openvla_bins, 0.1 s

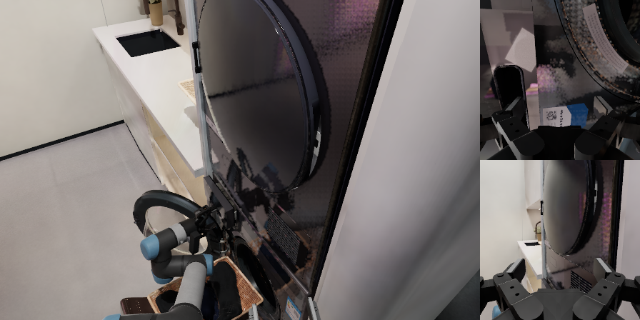R 69 242 547, -11 -73 68, 99 -8 7, 85. L -97 221 1297, 75 -28 60, -15 82 56, 85. Camera 1735, -1 -75 -66

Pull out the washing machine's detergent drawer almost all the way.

128 128 128 128 128 128 255 124 130 126 128 128 128 255
